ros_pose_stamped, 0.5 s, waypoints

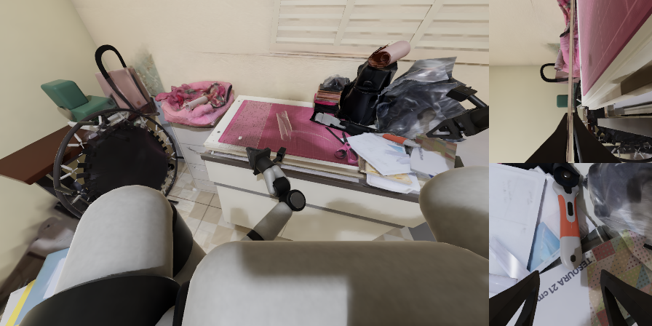R 510 -595 123, 55 9 -83, 38 -91 15, 55. L 525 49 32, 85 53 -3, -3 -1 -100, 3. Base. Camera 66 63 429, 70 1 -72, 0 -100 -1
right_pose: {position: {x: 0.5103, y: -0.5946, z: 0.1230}, orientation: {x: 0.934, y: 0.207, z: 0.291, w: 0.015}}
right_gripper: {position: 0.0549}
left_pose: {position: {x: 0.5246, y: 0.0490, z: 0.0317}, orientation: {x: -0.625, y: 0.352, z: -0.336, w: 0.610}}
left_gripper: {position: 0.0033}
base: {forward: 0.0000, left: 0.0000, turn_left: 0.000}

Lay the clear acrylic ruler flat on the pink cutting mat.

right_pose: {position: {x: 0.5104, y: -0.5946, z: 0.1229}, orientation: {x: 0.934, y: 0.207, z: 0.291, w: 0.015}}
right_gripper: {position: 0.0547}
left_pose: {position: {x: 0.5232, y: 0.0482, z: 0.0268}, orientation: {x: -0.627, y: 0.350, z: -0.332, w: 0.612}}
left_gripper: {position: 0.0000}
